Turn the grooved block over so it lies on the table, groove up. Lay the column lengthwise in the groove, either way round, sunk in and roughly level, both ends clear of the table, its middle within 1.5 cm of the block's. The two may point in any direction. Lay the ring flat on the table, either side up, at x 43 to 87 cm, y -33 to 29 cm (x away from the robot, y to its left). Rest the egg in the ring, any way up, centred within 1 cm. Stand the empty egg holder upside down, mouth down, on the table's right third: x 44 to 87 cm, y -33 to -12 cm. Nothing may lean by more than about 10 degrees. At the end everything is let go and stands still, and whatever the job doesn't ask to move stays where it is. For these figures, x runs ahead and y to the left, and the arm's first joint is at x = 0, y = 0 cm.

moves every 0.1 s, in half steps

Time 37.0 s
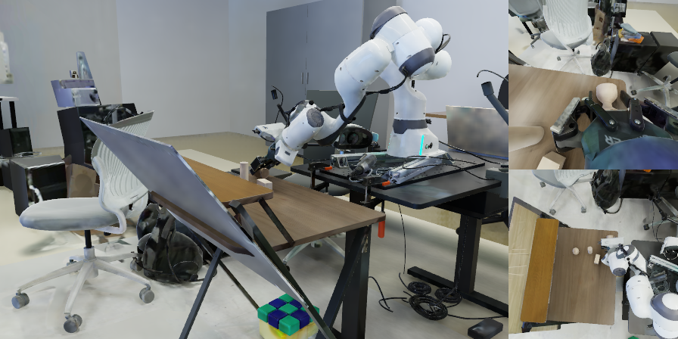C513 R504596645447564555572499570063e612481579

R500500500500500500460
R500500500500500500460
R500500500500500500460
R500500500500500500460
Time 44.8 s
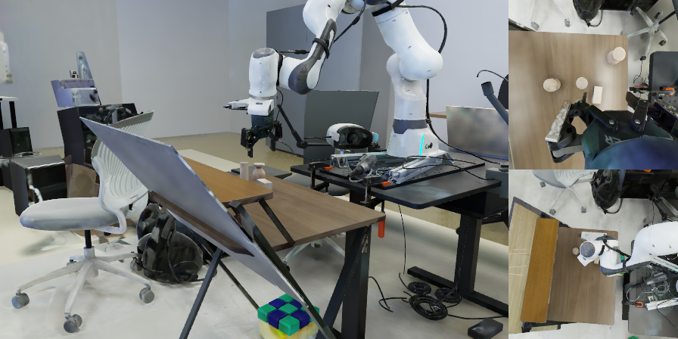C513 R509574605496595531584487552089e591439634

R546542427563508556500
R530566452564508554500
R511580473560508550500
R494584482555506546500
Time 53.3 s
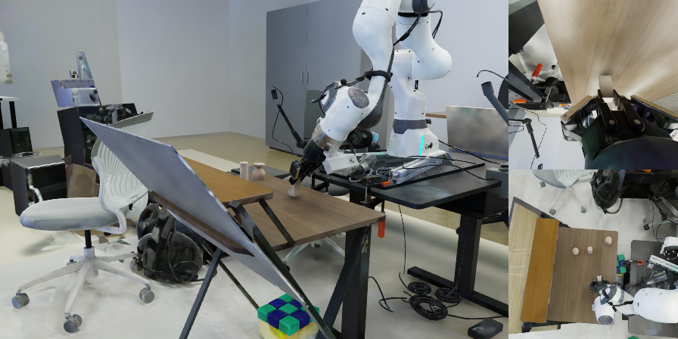C513 R534589578457578545427499432030e613444599

R505518504
R502508501
hold
hold
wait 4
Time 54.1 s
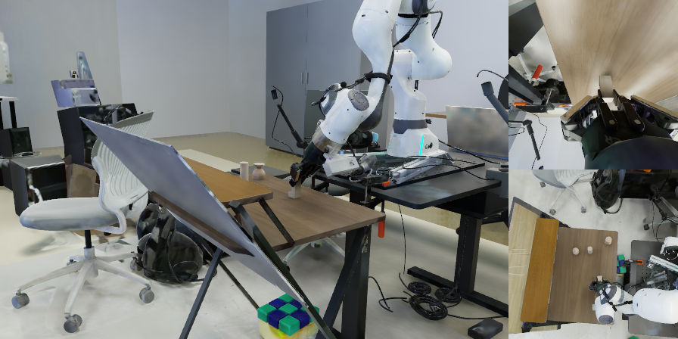C513 R534590579458578545426499432030e612445598

R503502500501500498540
R501502498501500498540
R504496498500500497540
R505486494497500495540
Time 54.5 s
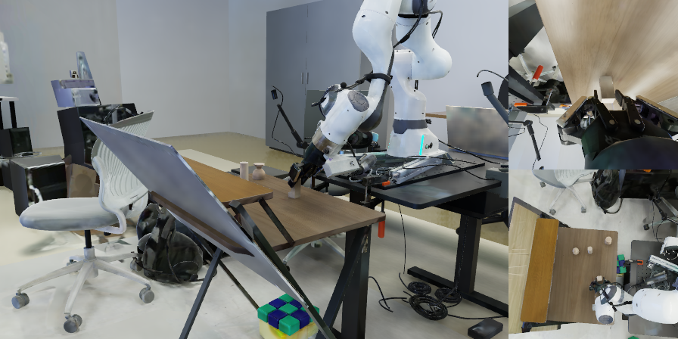C513 R534590579458579545426499433051e612445598

R505482494486500486540
R505478494476498476534
R503478500460498463525
R503476510451498453517
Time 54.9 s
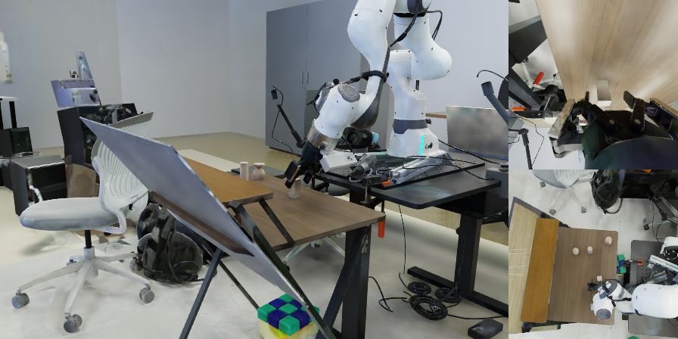C513 R534592576468587536426500433085e609443602

R505474517444498448508
R506472518440498447500
R510472516439498449500
R511472512439496449500
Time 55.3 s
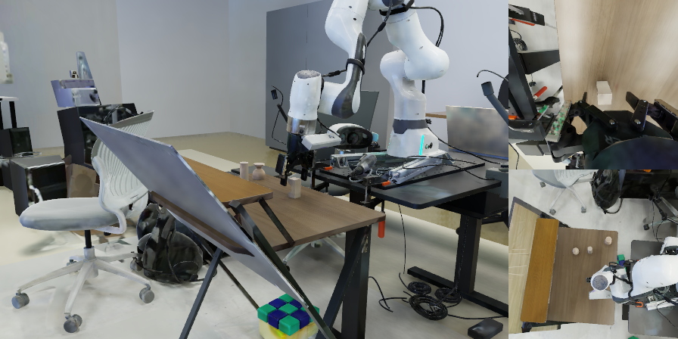C513 R533592577491599512425501434089e598440617

R511474509439496449500
R509476507437496450500
R509480507439494449500
R506486499440494447500
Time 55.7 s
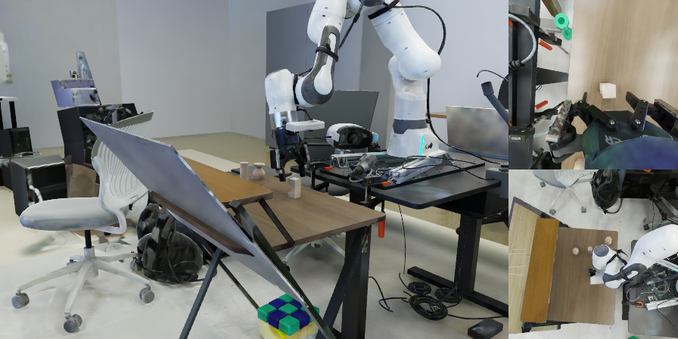C513 R534590580517597482425501434089e588441638

R499488492440496447500
R495490483437496447500
R493492479441498453500
R492494478445498456500
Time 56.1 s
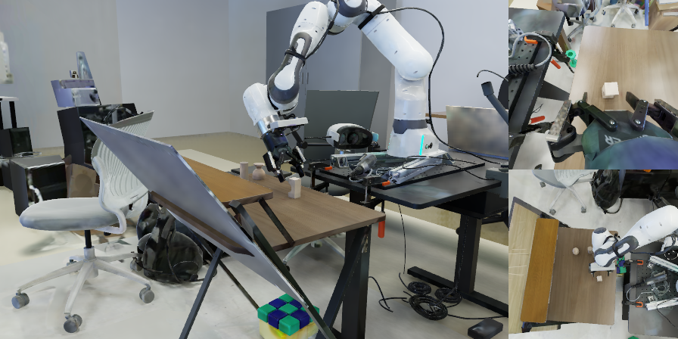C513 R535590581542578454425502434089e578452654

R495498478459498468500
R497500475469498475500
R499494479480498487500
R499484482488496493500
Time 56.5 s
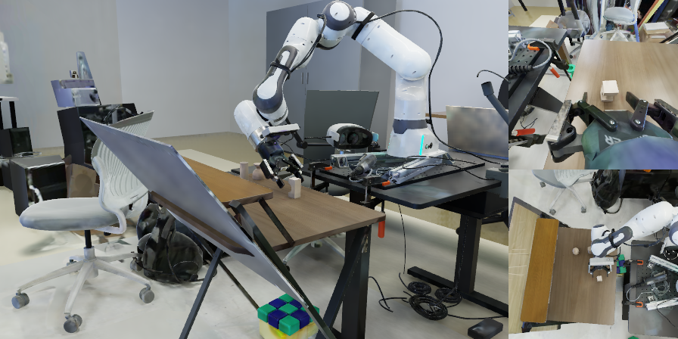C513 R534593579550566444425501434089e572463660

R497476490492496497500
R498472496495496496500
R499472502
R499476504
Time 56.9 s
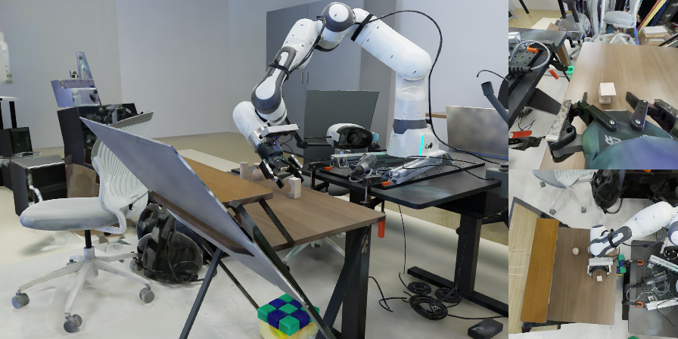C513 R534592578551565443426500433089e571464660

R501480506
R501486506
R502492507
R503496505
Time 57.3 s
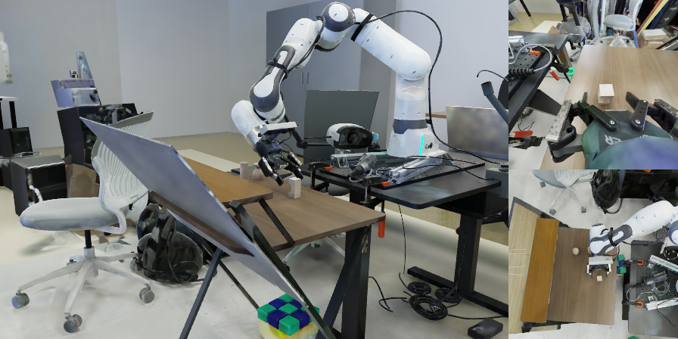C513 R534590578552563442426500433089e572464661

R505498504
R503498502
R503498502
R505500504
R505500504
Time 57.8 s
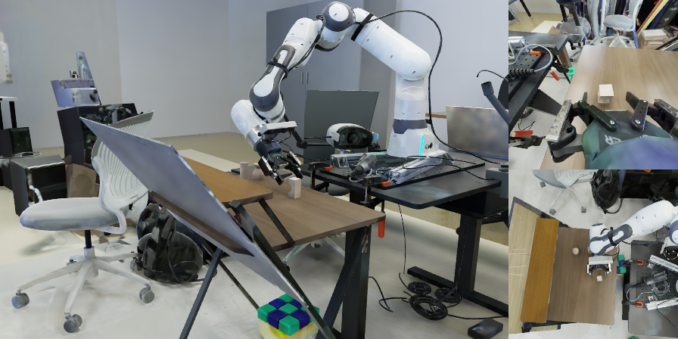C513 R534590578552563442426500433089e572464661

R505502504
R505502504
R505502504
R503504502
